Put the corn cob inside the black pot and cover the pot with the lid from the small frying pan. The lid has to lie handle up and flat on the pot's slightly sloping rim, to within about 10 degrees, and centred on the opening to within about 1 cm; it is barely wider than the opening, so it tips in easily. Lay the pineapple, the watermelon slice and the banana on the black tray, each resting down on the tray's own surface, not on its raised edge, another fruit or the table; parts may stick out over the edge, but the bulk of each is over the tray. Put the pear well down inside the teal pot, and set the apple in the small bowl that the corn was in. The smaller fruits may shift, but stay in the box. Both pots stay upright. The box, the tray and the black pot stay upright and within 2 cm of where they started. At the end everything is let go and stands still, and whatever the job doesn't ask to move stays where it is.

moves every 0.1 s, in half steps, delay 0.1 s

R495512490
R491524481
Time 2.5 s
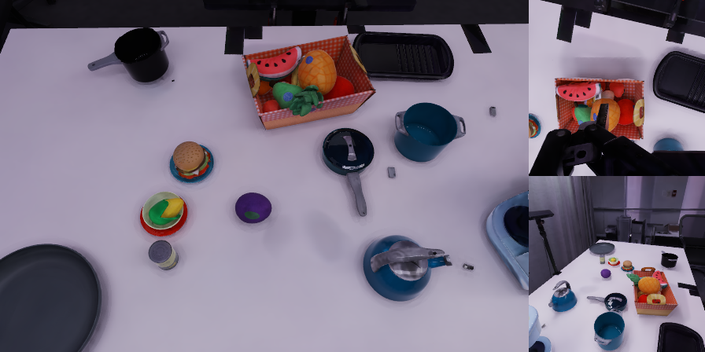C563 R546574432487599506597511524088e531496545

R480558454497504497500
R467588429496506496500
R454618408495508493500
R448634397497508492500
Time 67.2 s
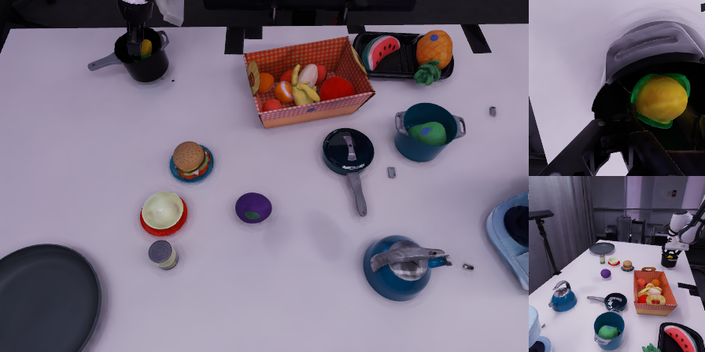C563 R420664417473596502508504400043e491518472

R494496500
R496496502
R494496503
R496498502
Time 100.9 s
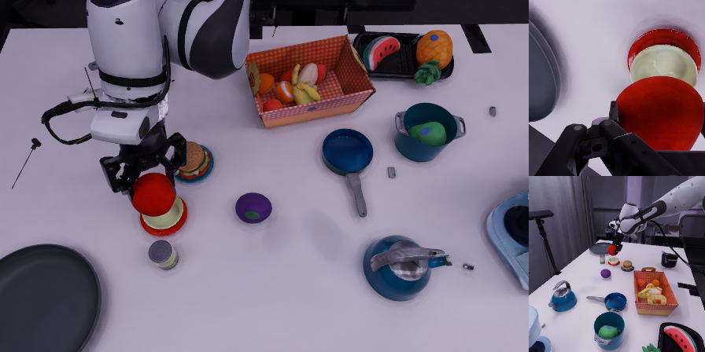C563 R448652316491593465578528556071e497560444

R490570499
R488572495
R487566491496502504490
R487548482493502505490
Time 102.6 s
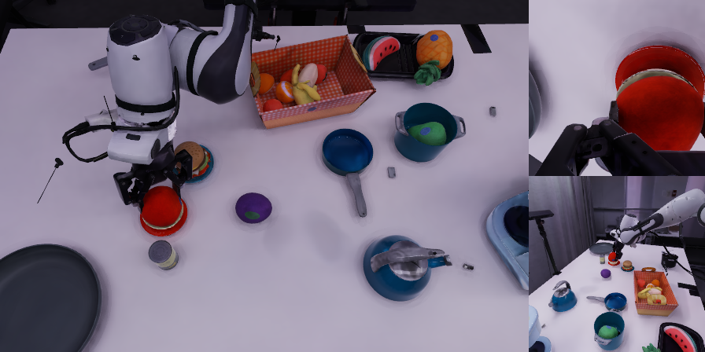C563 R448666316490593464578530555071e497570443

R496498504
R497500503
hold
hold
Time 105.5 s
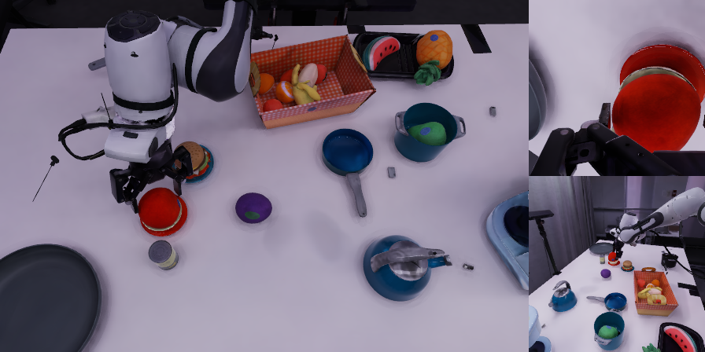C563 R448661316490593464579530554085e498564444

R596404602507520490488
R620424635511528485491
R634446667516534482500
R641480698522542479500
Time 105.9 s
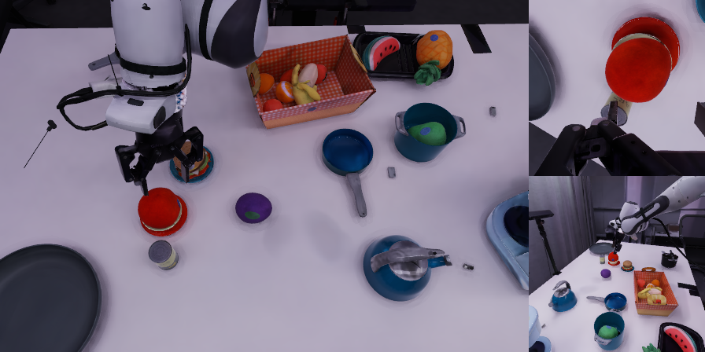C563 R459644320490593465586526545073e503544447

R642502715525546479500
R639506718523550481500
R633490701519554482500
R629472687515556484500
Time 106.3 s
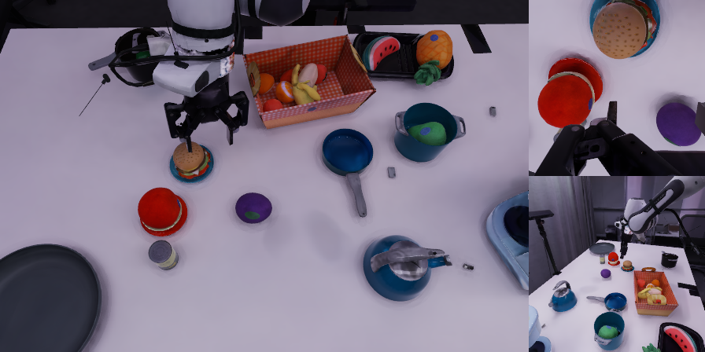C563 R478646344494598480596512525074e512525455

R628464677514556485500
R626464676514554488500
R626468673514554488500
R626474673515552489500
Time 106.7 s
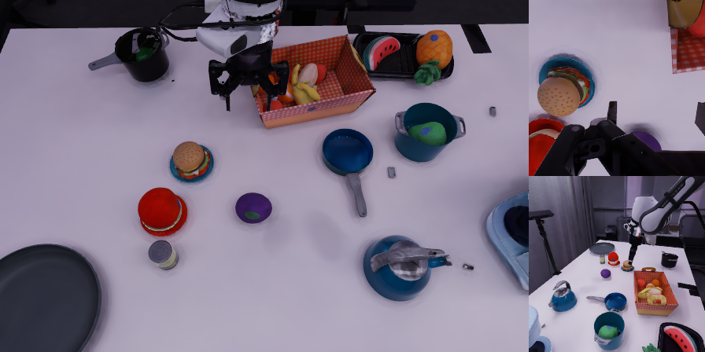C563 R498643366495599490600504495074e522511466

R624478672515550489500
R617482665514542491500
R608486657511536494500
R589492636508528497500
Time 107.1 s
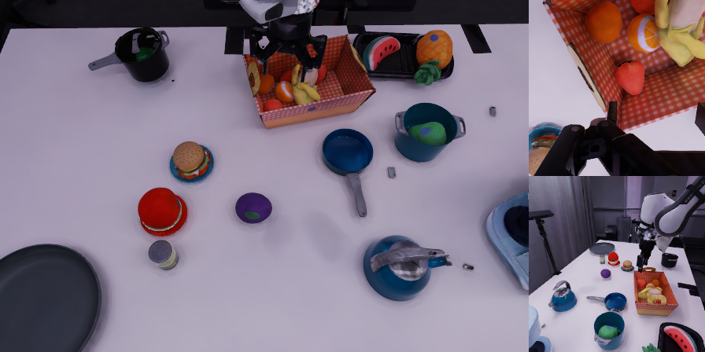C563 R513642383498600497597502475074e528504474

R573496619507522498500
R549500591504514498500
R531504567501508499500
R515502546
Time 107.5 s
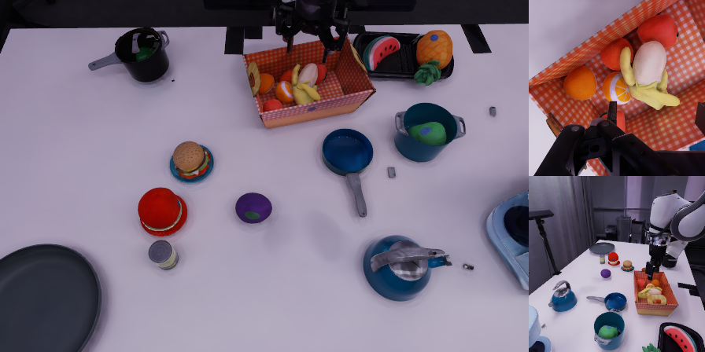C563 R523643395499600502594502466074e530500481

R507500531
R505496521
R505494518
R506494517
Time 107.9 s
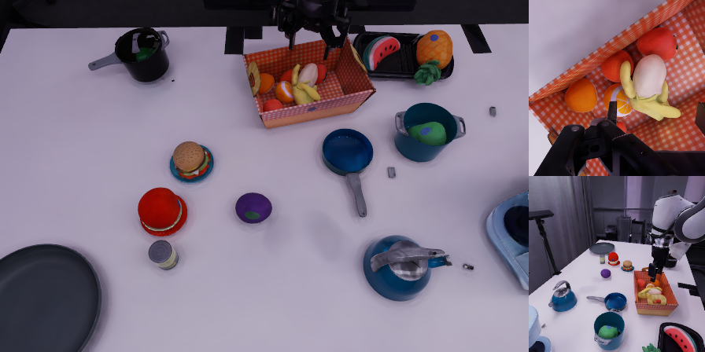C563 R523644397499600503594502465074e530499482

R506494517
R505494515
R505494513
R503496506
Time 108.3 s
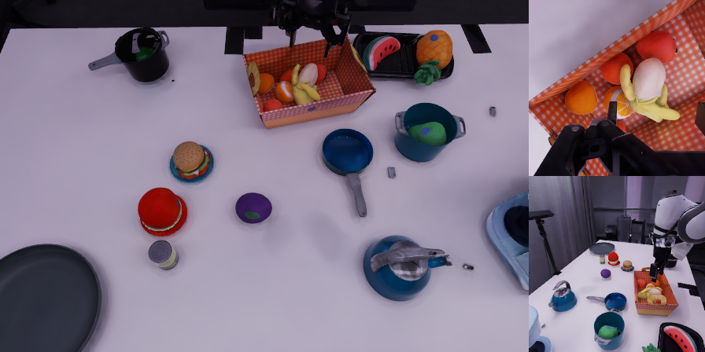C563 R524643399499600501594501465074e530499483

hold
hold
R497502497
R497502497
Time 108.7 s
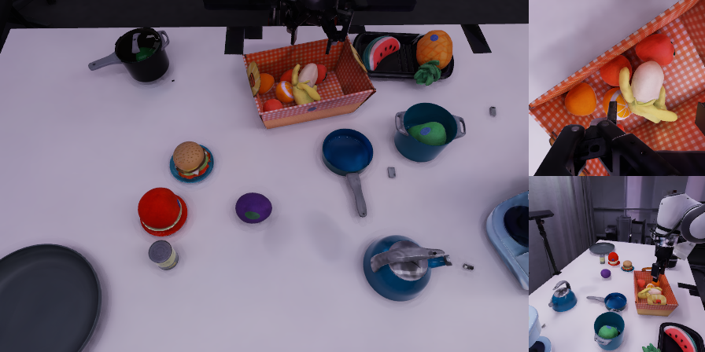C563 R524643399499600501594501465074e530498485

R498502496
R498502496
R500502497
R498502496
R498502496
R498502496
R498502496
R500502497
R500502497
R500502497
R500504497
R500504497
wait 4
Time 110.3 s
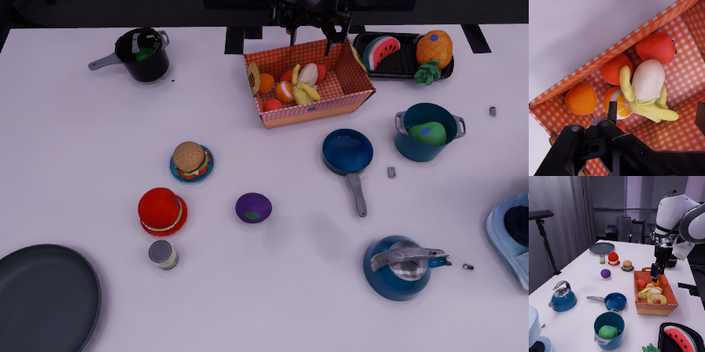C563 R524643399499600501594501466074e530498484

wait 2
R499508501
R499520501
R497542500501498499500
R496560499503498497500
R496576496504496496500
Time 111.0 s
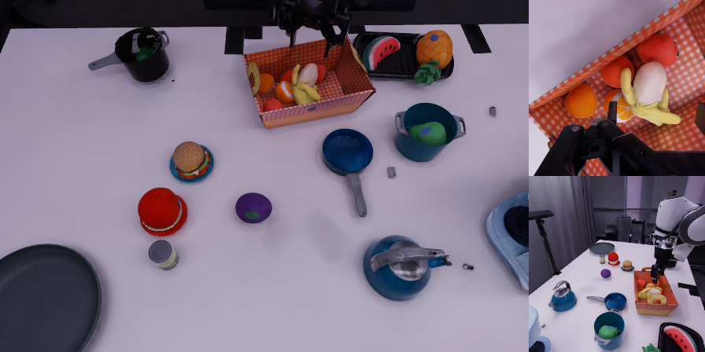C563 R523647400499600502594502466074e530500481

R497582494503496494500
R498580493
R501576493
R504562496
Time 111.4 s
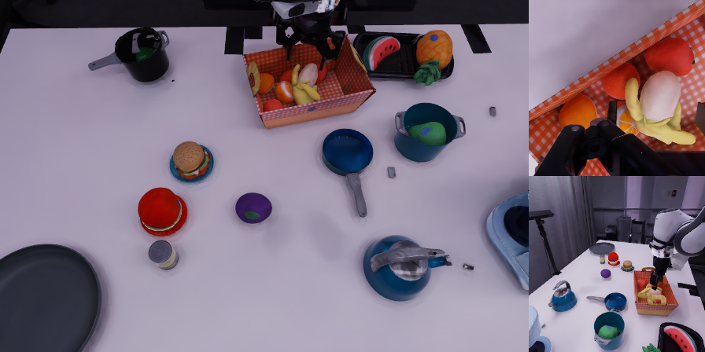C563 R522658400499600504594502467074e531504473

R506552497
R506538497
R506528497
R505516494
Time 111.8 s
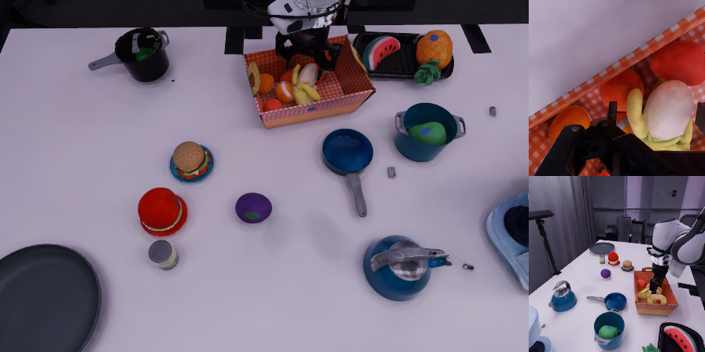C563 R522665401499600505594503467074e531508468

R505508494
R505502494
R504500496
R506500497
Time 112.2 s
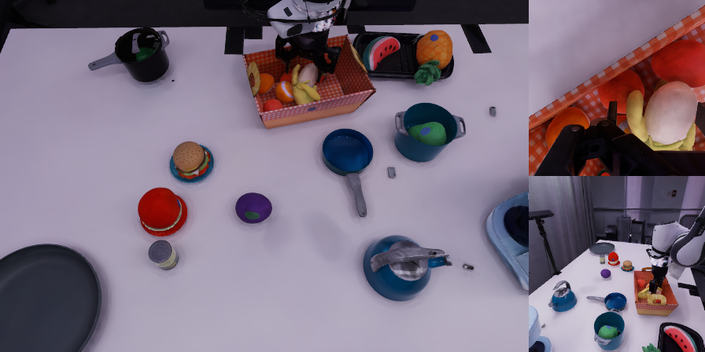C563 R523666400499600504594502467074e531509467

hold
hold
hold
hold
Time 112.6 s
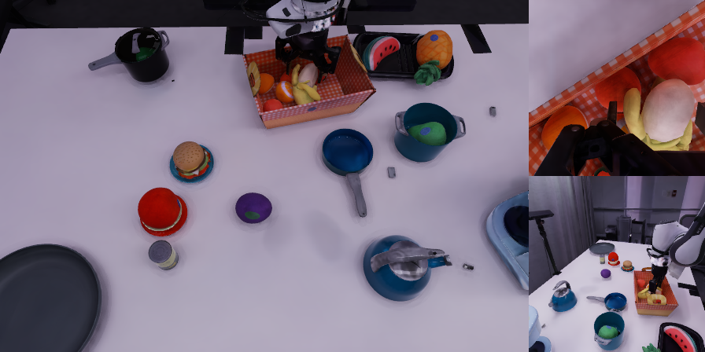C563 R523666400501600503594500467074e530509467

hold
hold
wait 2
R500500503501500501460
R500500503501500501460
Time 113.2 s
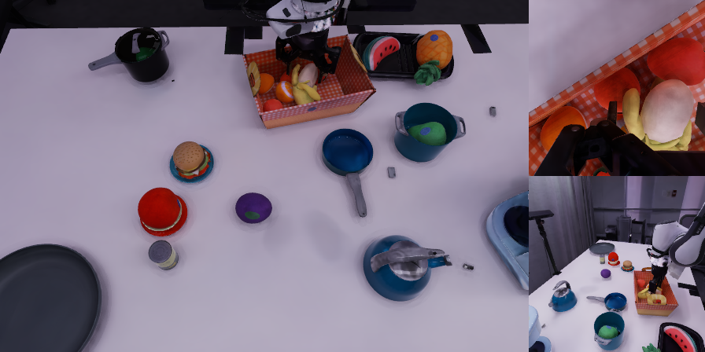C563 R523666400501600503595500467071e530509467

R500500503501500501460
R500500503501500501460
R500500503501500501460
R500500503501500501460
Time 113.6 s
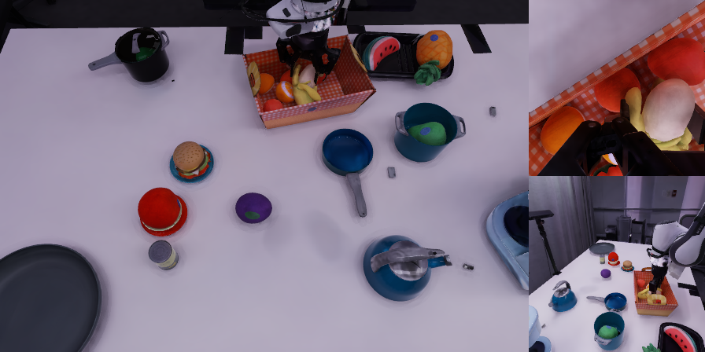C563 R523666400501600503595500467054e530509467

R500500503501500501460
hold
hold
hold
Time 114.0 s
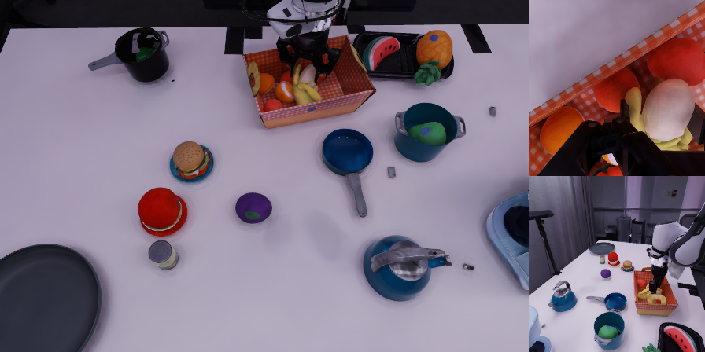C563 R523666400501600503595500468054e530509467

hold
R497484503
R497466506
R496430510
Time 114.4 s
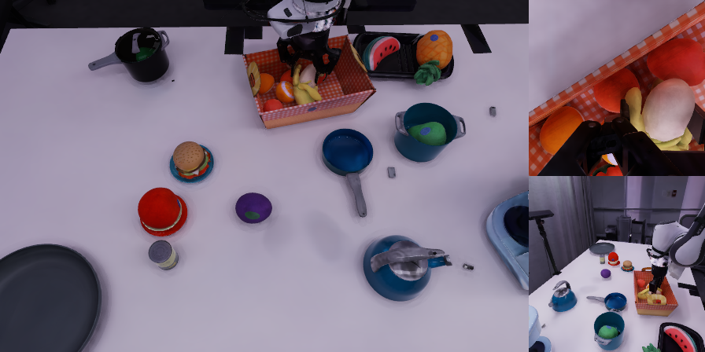C563 R523666400501600503595500468054e530508468

R498396514
R501352517499482499490
R504322520497462500490
R514312524497436500490
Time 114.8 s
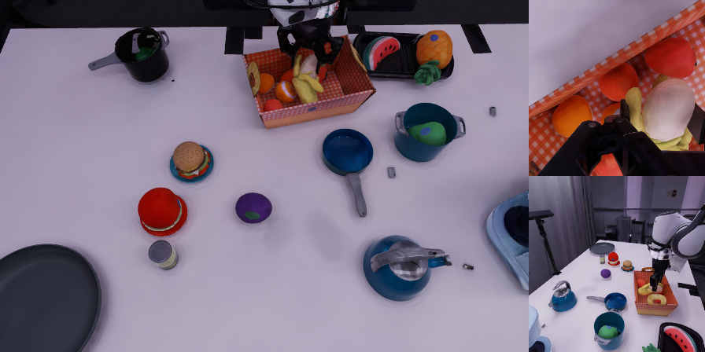C563 R523652399500600504596501473054e530502477

R519316526499416499490
R537340528499404499490
R549362529499398499490
R571398530499396499490
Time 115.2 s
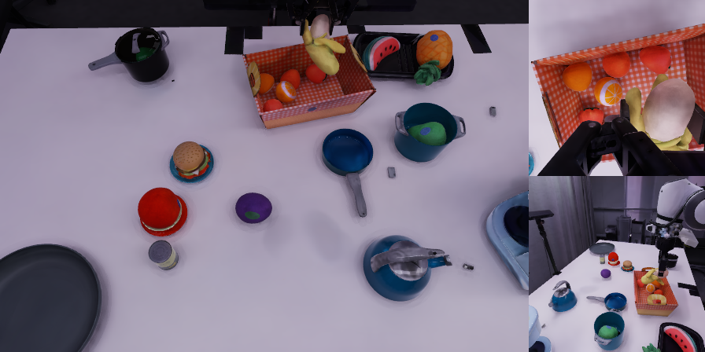C563 R527628401498600504599501515054e530495495

R585424529500394500490
R593458529501394499490
R596482526503392500490
R593506523503392500490
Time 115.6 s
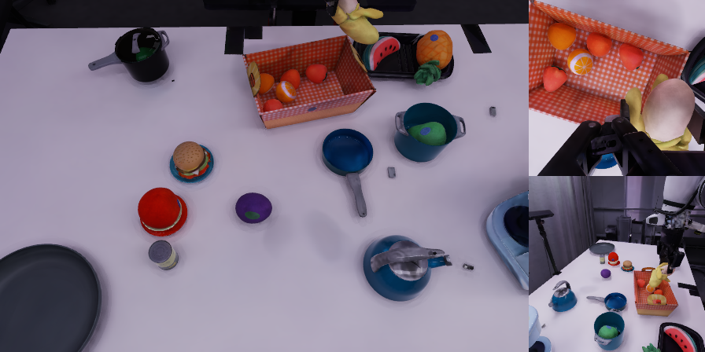C563 R543621405497600503574500567054e532493503

R590522520501394501490
R587536518501394501490
R587548509501394501490
R589560503501394499490
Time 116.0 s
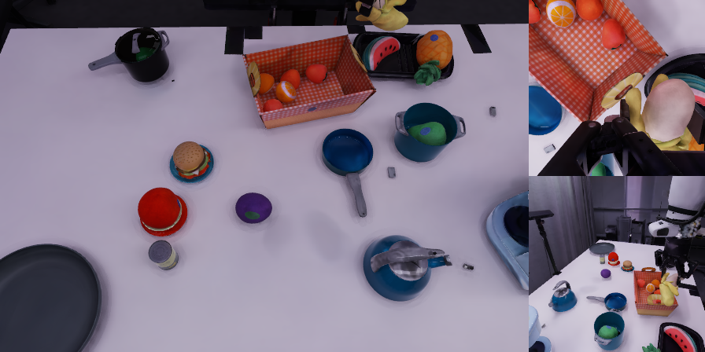C563 R557626410494600504530498595054e535493501

R591570499501394499490
R593578496501398499490
R593584496501402499490
R587580494503416497490
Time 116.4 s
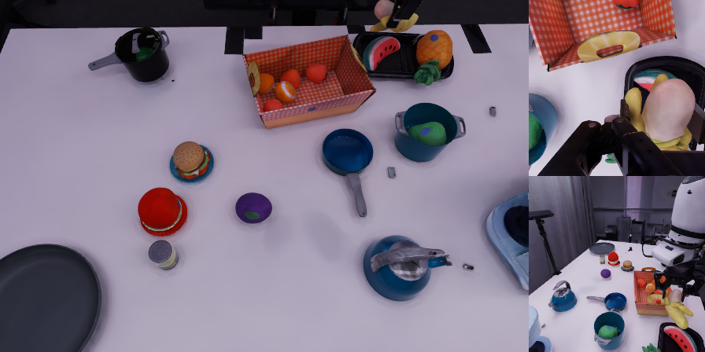C563 R570637413492600503482495598054e539496493

R580574490503430497490
R563554482500450497490
R550540475498464496490
R533520473498478496490
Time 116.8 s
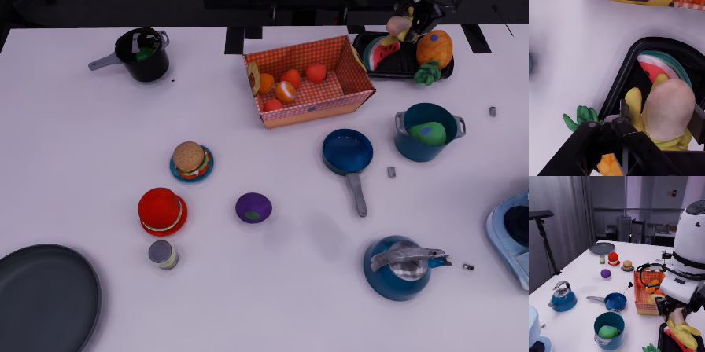C563 R578646415490599504459493591054e543498487

R522508474498486496490
R516498474496490496490
R513496477496492496490
R512494478496494496490
